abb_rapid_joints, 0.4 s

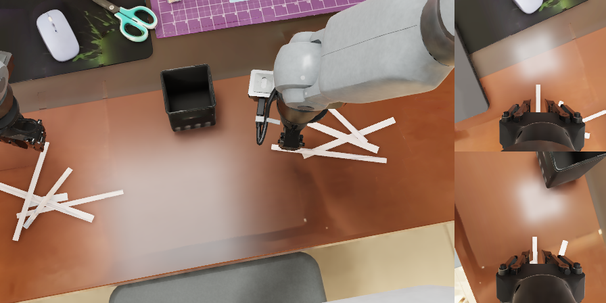R joints 52 74 -133 99 96 -24 -12, 425 -176 53, 0 0 -100, 96 -29 0, 27. L joints 132 73 -38 -79 -138 32 6, 491 280 54, 0 0 -100, -36 -93 0, 31. Camera 113 -11 1061, 29 -5 -95, -17 -99 0
T_ROB_R: MoveAbsJ [52.3,73.6,-133.0,99.1,96.1,-24.4,-12.2], vmax, fine, tool0;
T_ROB_R: g_MoveTo 26.5;
T_ROB_L: MoveAbsJ [132.0,73.2,-38.2,-79.2,-138.3,32.0,5.9], vmax, fine, tool0;
T_ROB_L: g_MoveTo 30.5;

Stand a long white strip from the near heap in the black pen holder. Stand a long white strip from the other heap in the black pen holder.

T_ROB_R: MoveAbsJ [52.3,73.6,-133.2,99.1,96.0,-24.4,-12.4], vmax, fine, tool0;
T_ROB_R: g_MoveTo 25.8;
T_ROB_L: MoveAbsJ [132.1,73.3,-38.2,-79.1,-138.3,32.0,5.9], vmax, fine, tool0;
T_ROB_L: g_MoveTo 29.9;
